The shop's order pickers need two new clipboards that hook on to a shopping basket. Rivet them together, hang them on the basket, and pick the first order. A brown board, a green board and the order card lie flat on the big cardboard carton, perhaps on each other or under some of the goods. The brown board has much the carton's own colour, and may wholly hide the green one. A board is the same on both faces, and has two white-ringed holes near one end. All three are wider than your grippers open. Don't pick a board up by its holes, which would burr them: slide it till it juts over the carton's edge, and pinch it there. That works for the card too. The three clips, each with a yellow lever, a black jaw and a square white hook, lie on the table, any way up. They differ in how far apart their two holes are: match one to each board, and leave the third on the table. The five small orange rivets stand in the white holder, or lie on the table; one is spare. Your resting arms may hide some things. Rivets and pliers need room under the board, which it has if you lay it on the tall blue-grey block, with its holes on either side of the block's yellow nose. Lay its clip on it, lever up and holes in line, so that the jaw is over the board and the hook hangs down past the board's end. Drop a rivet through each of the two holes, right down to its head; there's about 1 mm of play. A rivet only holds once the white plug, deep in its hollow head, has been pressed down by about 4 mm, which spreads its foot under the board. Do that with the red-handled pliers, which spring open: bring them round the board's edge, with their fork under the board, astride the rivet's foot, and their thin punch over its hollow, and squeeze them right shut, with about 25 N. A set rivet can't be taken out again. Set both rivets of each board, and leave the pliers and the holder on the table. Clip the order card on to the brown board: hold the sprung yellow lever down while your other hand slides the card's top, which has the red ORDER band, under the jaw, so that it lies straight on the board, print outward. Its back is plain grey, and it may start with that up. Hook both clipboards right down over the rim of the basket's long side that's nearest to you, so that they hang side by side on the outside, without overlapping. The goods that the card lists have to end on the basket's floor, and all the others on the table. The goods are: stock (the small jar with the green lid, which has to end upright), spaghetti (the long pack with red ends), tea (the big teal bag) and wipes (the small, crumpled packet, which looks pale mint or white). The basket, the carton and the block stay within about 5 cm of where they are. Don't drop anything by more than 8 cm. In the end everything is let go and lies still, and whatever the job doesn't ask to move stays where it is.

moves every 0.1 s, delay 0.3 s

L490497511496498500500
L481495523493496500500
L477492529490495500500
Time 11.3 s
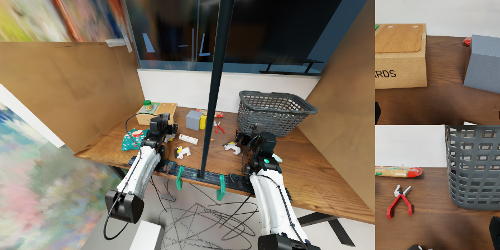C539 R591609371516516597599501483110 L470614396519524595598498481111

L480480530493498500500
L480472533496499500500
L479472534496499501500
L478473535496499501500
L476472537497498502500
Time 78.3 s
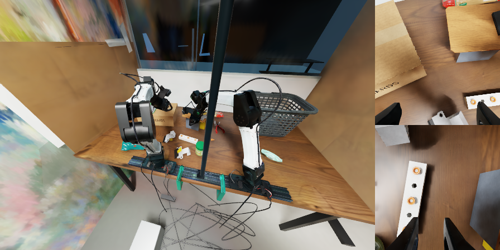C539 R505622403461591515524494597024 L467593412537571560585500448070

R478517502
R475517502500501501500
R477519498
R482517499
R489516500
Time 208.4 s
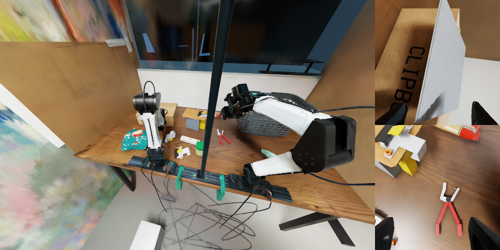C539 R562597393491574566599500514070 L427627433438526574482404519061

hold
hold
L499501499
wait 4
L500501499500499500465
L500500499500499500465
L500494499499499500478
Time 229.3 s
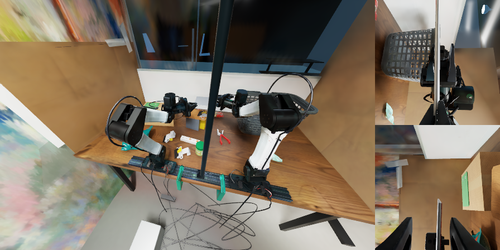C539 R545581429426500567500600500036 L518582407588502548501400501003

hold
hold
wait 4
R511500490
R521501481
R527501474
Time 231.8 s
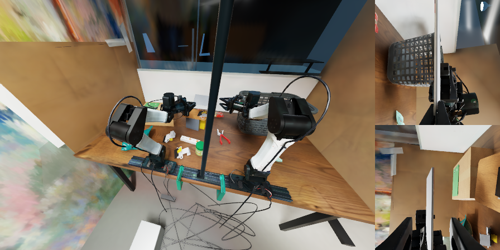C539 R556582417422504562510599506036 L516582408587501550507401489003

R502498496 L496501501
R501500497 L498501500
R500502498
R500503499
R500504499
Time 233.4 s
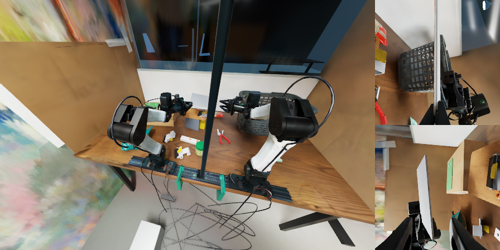C539 R556585414420510559515599503036 L510584411584503553517404478003

R496482500518491486500 L484500509525499516498
R496483501519491486500 L484501508525499517498
R496485502519490486500 L485500507525499517498
R495488503518490486500 L485500507525499518498
R495490506518490486500 L485500507524499518498
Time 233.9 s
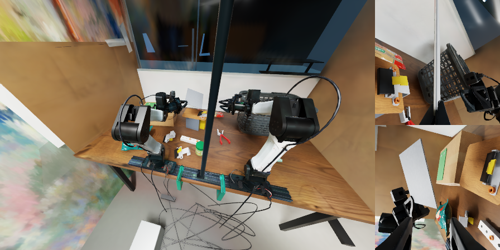C539 R555585412416517551528595513036 L501584415581503558536419453003

R494494508517490486500 L485500508524499518498
R493496508516490486500 L485500508524500518498
R493497509516490487464 L486499508525500519498
R492497510517489486464 L486497508525500519498
R491500510516489486488 L488496508526500519498
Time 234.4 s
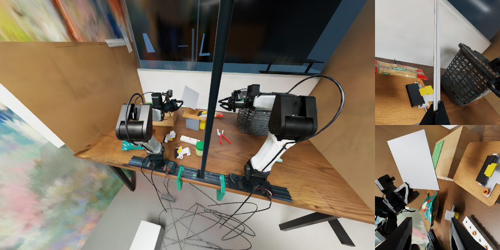C539 R554583411415525545540588526036 L493586418579503562553444436003

R490500511516490486500 L488497509526500519498
R490501512516490486500 L490499509525501519498
R491502513515490486500 L490499509524501519498
R491504513514490486500 L491499509525501519498
R491504513514490486500 L491498509525501520498
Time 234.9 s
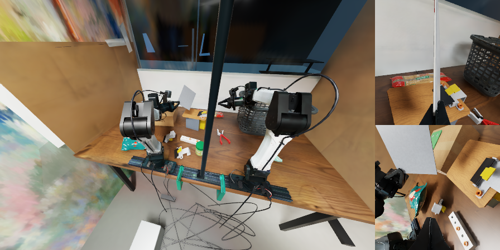C539 R552584411414533539548578541000 L487588421577503564563477426003

R490505514513491486500 L491500509524501520498
R491505514513491486500 L491500510524501520498
R490506514512491487500 L493503510524502519498
R491507514512490487500 L494503510524502519498
R490508515511490487500 L496504510524503519498
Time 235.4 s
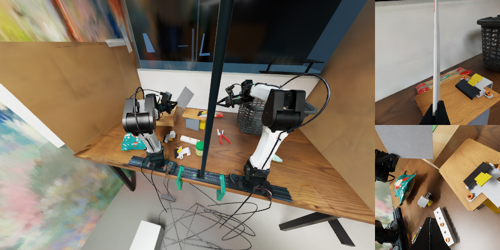C539 R550585413416542534554564554000 L482590424576503565564513424003

R490508515511490487500 L498504510524503519498
R489508515511491487500 L500505511524503519498
R489509515511491487500 L500506511523503519498
R489510516510491487500 L500507511523503519498
R489511517510491486500 L501506511524503520498
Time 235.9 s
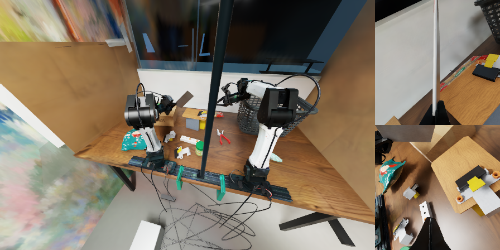C539 R548588416420551530557549566000 L480593427577503564555548432003

R489512518509491486500 L501507511524504519498
R489512518509491487500 L502507511524504519498
R489513519509491487500 L504510511524504519498
R488514519509491487500 L505511511524504519498
R487514520509491487500 L506512511524505518498
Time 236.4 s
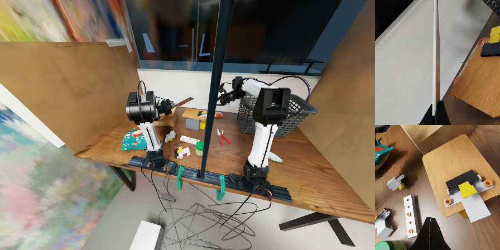C539 R545591420426561528556533576000 L479597431578504562538576447003

R487514520509491487500 L507512511524505518498
R487515521509491487500 L509513510523506518498
R487516521508491487500 L511513509523506518498
R487517522508491487500 L511513509524507518498
R487518522508491487500 L511514509524507518498
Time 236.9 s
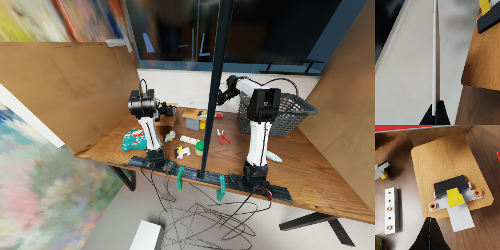C539 R542595426433569528551517584000 L479603434579505561517594470003

R489520517507493489500 L513517506519506514498
R491521513505495492500 L515518503514505509498
R492520510504497495500 L515519501508504505498
R493520507501497497500 L512517500502503503498
R493523502498498497500 L510517499
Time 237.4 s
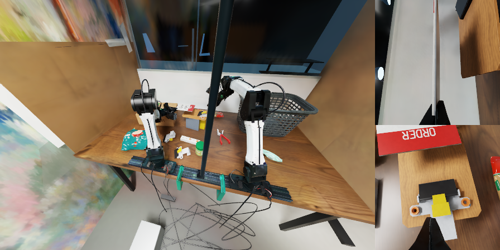C539 R539600432440575528545502590000 L481608437581506559495600497003

R492521501498498498500 L510516498
R492522501498498499500 L510518498497501499498
R491520501 L510519497496500499498
R491518501 L509520496495500499498
R491517500 L509520496494499499498
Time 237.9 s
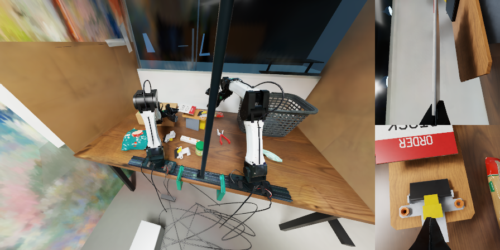C539 R539603434442576530543497590000 L483611438582505557490599505003

R491515500 L508518497495499499498
R491512500 L507515497495499499498
R491508500 L506513498495500499498
R491508500 L506512498495500499498
R491508500 L506511498495500499498
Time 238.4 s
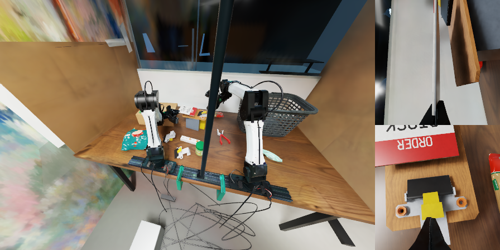C539 R540607434442576530543498590000 L485614437583505556490599506003

R491508500 L506511498495500499498
R493508500 L505510498496500499498
R497508501 L503507498497499499498
R500508501 L501503499
R500505501
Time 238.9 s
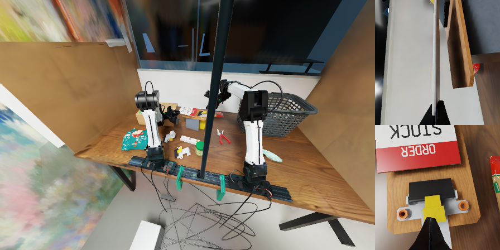C539 R538607434442576529542497591000 L486616437583506556490599504003

R500502501
hold
hold
hold
R500498500
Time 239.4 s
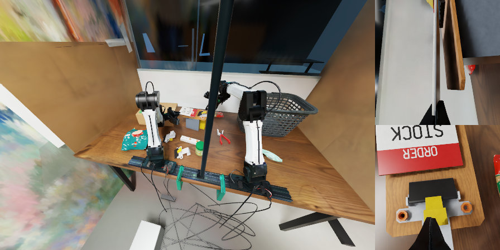C539 R537609434442577528542498591000 L486618437582507557491600501003

hold
R500503501 L501501501
R500508502500501499500 L502502503500502500498
R500513502 L503503505
R500517501 L504503507501502499498
R501519499496501499500 L504500508502502499498
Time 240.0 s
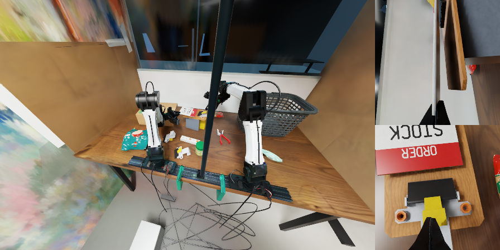C539 R537609435442576529542497591000 L486617437582507557491600502003

R503519496495501498500 L504499510
R504519495494501498500 L503498511502502500498
R504518494494501498500 L503499511502502500498
R505520494494501497500 L502498510
R506525492492502497500 L501498507
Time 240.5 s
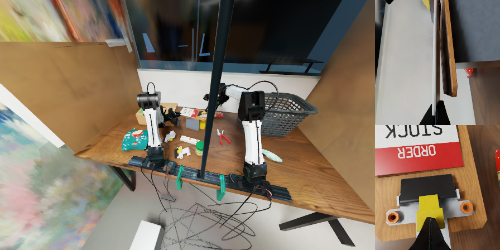C539 R537614435443578528542498591000 L488620438583506555492600501003

R508530491491502496500 L501498506
R509534489491502496500 L500498505
R508532490491502496500 L500498506
R509532490491502496500 L500498505
R509531490491502496500 L500497504
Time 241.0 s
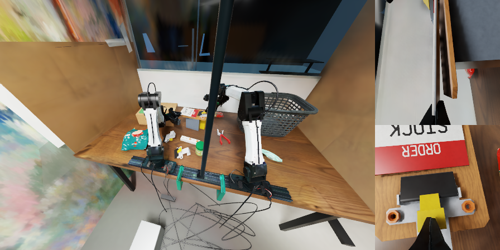C539 R538615435444578527542499591000 L488620439583506555492600501003

R510534489491502496500 L501498502
R510535489490502496500 L501498501
R510535488490501496500
R511536487489502495500
R511537488489502495500
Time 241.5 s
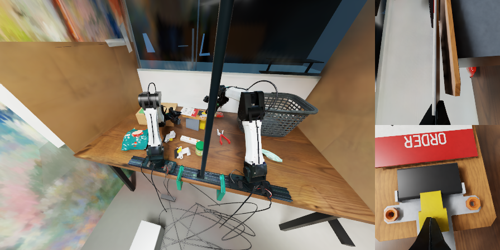C539 R538617434444578526542500591000 L488619440584505555492600503003

R511536488490502495500
R510536488490502495500
R511537487489502495500
R511536488489502495500
R511536488490502495500
R511536489490502495500
R511536488489502495500
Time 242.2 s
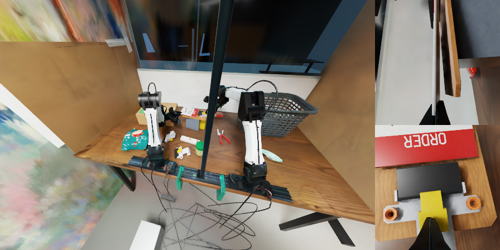C539 R538618434444578527542500591000 L488619440584505554492600503003

R511536488489502495500
R510536488490502495500
R511536489490502495500 L502502499
R511536488489502495500 L504504498
R511536488489502494500 L507504497
R511536489490502494500 L507505497
R511536489490502494500 L507505497
R511536489490502494500 L506506497498497499498
R510536489490502494500 L503507497498497499498
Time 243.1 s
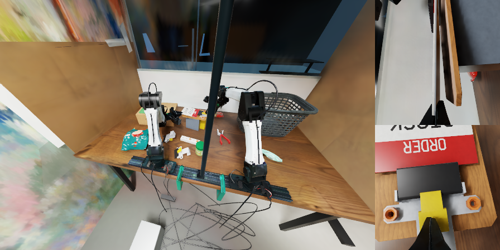C539 R538618434443578527542500591000 L491619440585505553492600504003

R511536489490502494500 L503508496496496499498
R511536489490502494500 L504508495496497499498
R511536488490502494500 L503507495496497499498
R511536489490502494500 L500506497496496499498
R511536488490502494500 L498507497496496500498
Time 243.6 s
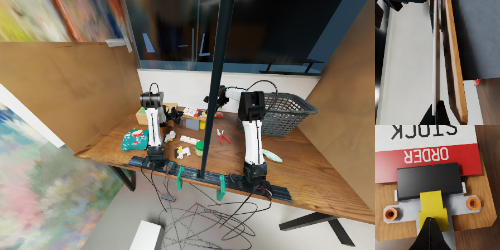C539 R538618434443578527542500591000 L494619439586504551492599506003

R511536489490502494500 L497506497497496500498
R511536488490502494500 L497506497497497500498
R511536488490502494500 L497505497497497500498
R511536488490502494500 L498504497498497500498
R511536488489502494500 L498503498
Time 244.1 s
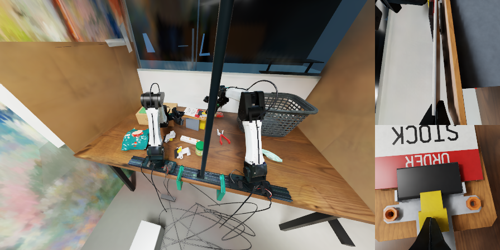C539 R538618434443578527542500591000 L495619439585504552492600505003

R511536488489502494500 L498501499
R510536489490502494500
R511536489490502494500
R511536488490502494500
R511536489490502494500
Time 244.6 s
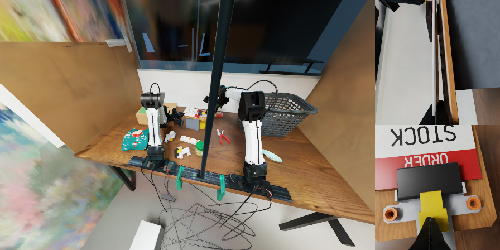C539 R538618434443578527542500591000 L495621438584505553492600503003

R511536488490502494500
R509527491491502495500
R507519492493501496500
R505510495495501497500
R503502497496501498500
R502496499498501498500
R500490502500501499500
R499483505503500500500
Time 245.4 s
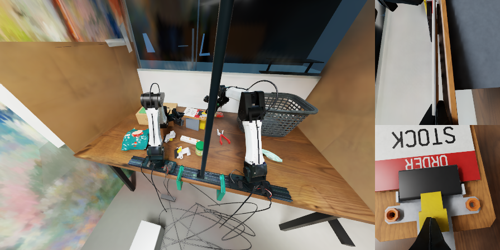C539 R538617434443578526542500591000 L495621438584505554492600503003

R496475507505500501500
R496478506505500501500
R497484504503500501500
R499490501
R499490502
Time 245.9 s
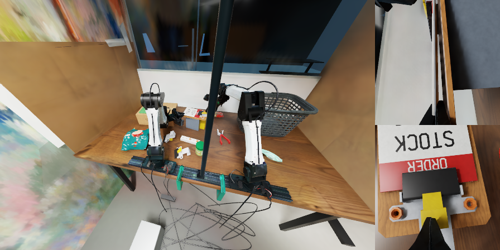C539 R538613435444578527542499591000 L495621438584505554492600503003

R499491502
R499491502
R499493501
R500495500
R500496500
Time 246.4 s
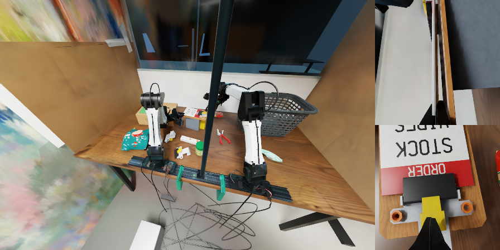C539 R537611435443578528542498591000 L495621438584505554492600503003

R500497500
R500498500
hold
hold
L500500500500500500514
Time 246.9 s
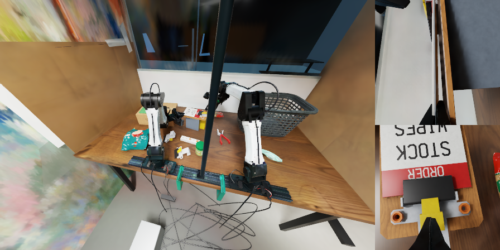C539 R537610435443577528542498591000 L495621438584505554492600503003

L500500500500500500514
L500499500500501500510
L500504500
L501504500
L501504499
L493504499
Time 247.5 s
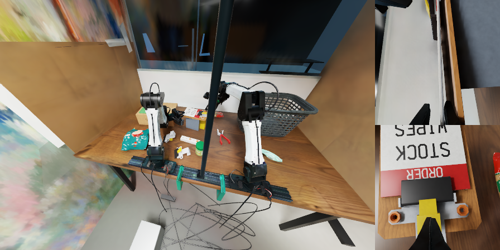C539 R537610435443577528542498591000 L495619438584505554492600504015

L486504499
L479503500
L474503500
L474502500
L477501501
L480500501
L486500502
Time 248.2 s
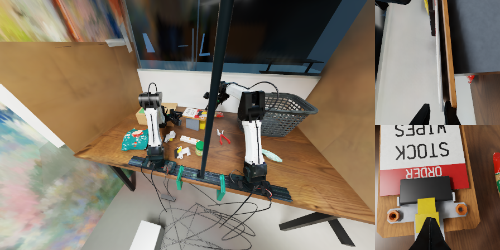C539 R537610435443577528542498591000 L490620437584506553492600501015

L490497501503501500500
L492495500503502500500
L491495500503503500500
L490495500504503500500
L490494500504503500500
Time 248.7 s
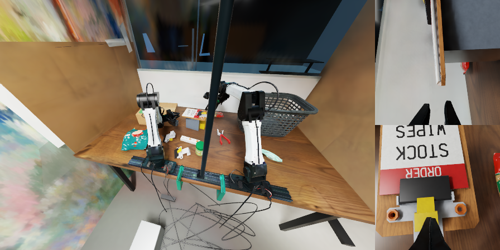C539 R537610435443577528542498591000 L483622438583507556492600499016

L493493500504503500500
L496492501504503500500
L498492501504503500500
L498492502504503501500
L498492502504503501500
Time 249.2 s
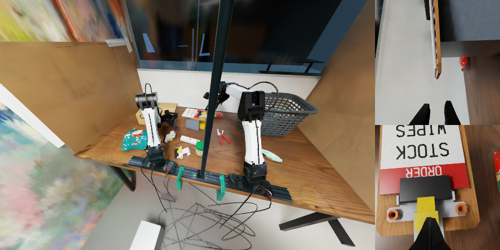C539 R537611435443577528542499591000 L480623437583507556492600499016

L498491502505503501500
L499492501504502500500
L500494500503502500500
L500497500
hold
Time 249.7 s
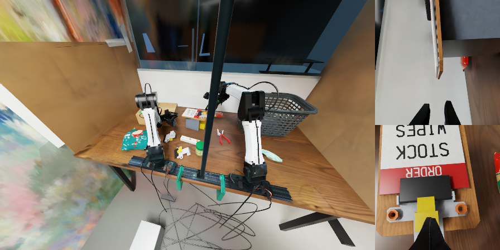C539 R537611435443577528542499591000 L480622438583506555492600501016

hold
hold
hold
R498496491500499499540 L491488500
R496491482499499498540 L482476500
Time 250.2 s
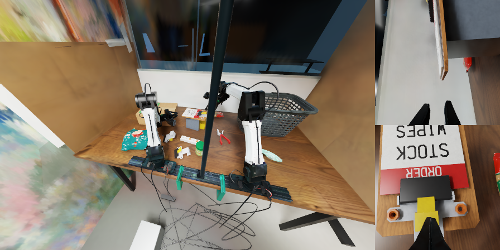C539 R537610435443577528542498591000 L480621438584505553492600503016

R495487479499499497540 L478467500
R492495471499498496540 L481462504503498499540
R491508464498498495540 L484467507500496497540
R491517460497499494527 L485474509495494494540
R494515471497500494511 L488479508494495494535
R495514471498500494500 L488480511493493493523
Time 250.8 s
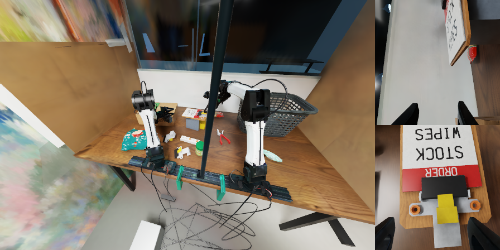C539 R536607427443578526540498592076 L472614439583505556494600500046

R495515469498500493500 L488481513492492492506
R494517461497500493500 L485479516491489491500
R495513472498500494500 L487481514493490493500
R496513472498501494500 L486481515492490493500
R496516470498501493500 L485482516491489492500
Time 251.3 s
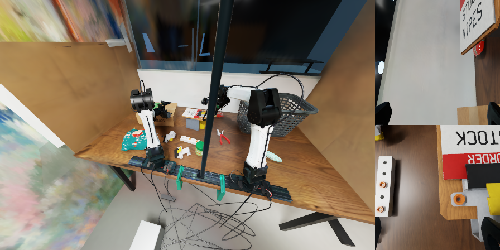C539 R532611411446581523537499593095 L468609443580504560502600491089

R494518462497500492500 L482480518492488492500
R495514472498500494500 L485482515494489493500
R496514473498501494500 L485483515494489493500
R496516470498501493500 L485484516492488492500
R495518463497500492500 L482483518492487491500
